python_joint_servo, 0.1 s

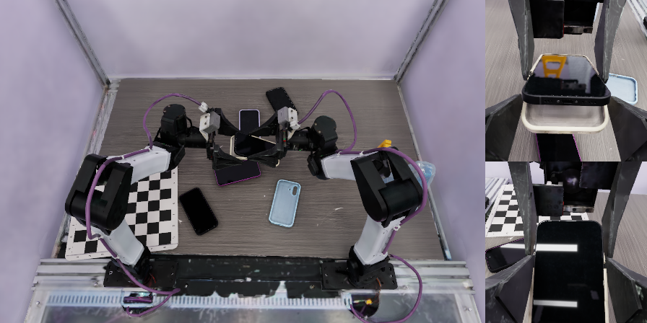R joints 21 102 46 66 -68 5, 316 -11 195, 1 100 7, 100 -1 5, 75. L joints -19 98 51 34 71 12, 318 25 182, -1 -100 -7, -100 1 0, 89. Camera -175 -8 956, 50 3 -87, 1 -100 -2
right.servo_j([0.372, 1.789, 0.799, 1.160, -1.184, 0.096])
right.gripper.move(0.075)
left.servo_j([-0.340, 1.704, 0.891, 0.593, 1.234, 0.206])
left.gripper.move(0.089)

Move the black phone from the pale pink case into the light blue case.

right.servo_j([0.380, 1.653, 0.917, 0.549, -1.159, -0.274])
right.gripper.move(0.035)
left.servo_j([-0.405, 1.670, 1.221, -0.132, 1.041, 0.684])
